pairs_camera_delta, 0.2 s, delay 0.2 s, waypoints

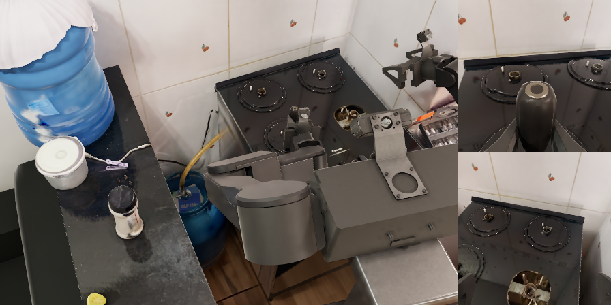R 467 -248 1288, -56 -30 77, 78 -49 38, 99. L 193 -101 1390, -16 -67 73, 99 -13 9, 25. Camera 1148, -1 -61 -79

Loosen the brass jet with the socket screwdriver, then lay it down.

R: position x=-1 y=-1 z=+0 rotation rx=+0.0 ry=+0.1 rz=-0.5 | L: position x=+0 y=-2 z=-3 rotation rx=+0.3 ry=-0.2 rz=+0.0 grip=-25
